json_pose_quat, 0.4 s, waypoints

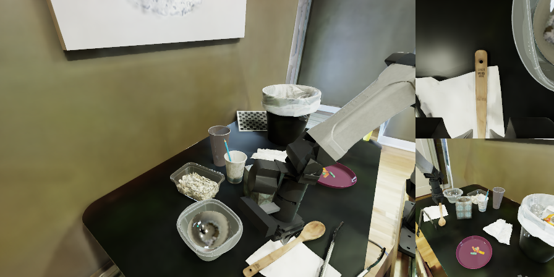R 248 230 70, 7 23 -97, 95 -31 -1, 23. Camera 138 604 546, 62 -63 -46, -72 -69 -3
{"arm": {"position": [0.248, 0.230, 0.070], "rotation": [0.075, -0.804, -0.583, -0.096], "gripper": 0.023}}

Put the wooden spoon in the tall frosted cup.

{"arm": {"position": [0.251, 0.232, 0.070], "rotation": [0.079, -0.802, -0.583, -0.104]}}
